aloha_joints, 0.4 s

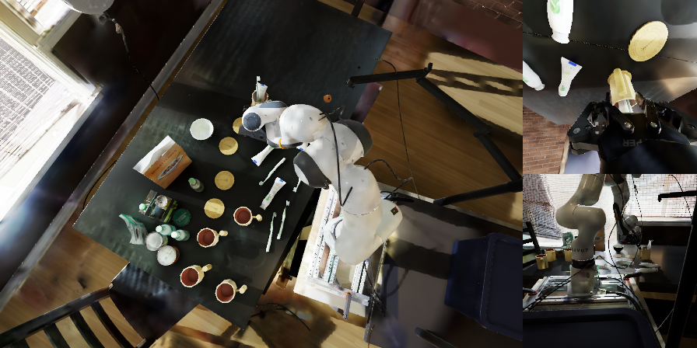R joints -30 36 -10 -111 -67 161 116, 523 -445 125, 10 -55 -83, 99 4 9, 62. Camera 321 139 1337, 8 -23 -97, -95 -32 0
[-0.520, 0.634, -0.171, -1.939, -1.169, 2.818, 2.019, 0.70]

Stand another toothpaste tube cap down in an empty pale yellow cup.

[-0.623, 0.534, -0.159, -2.062, -0.804, 2.587, 2.047, 0.70]
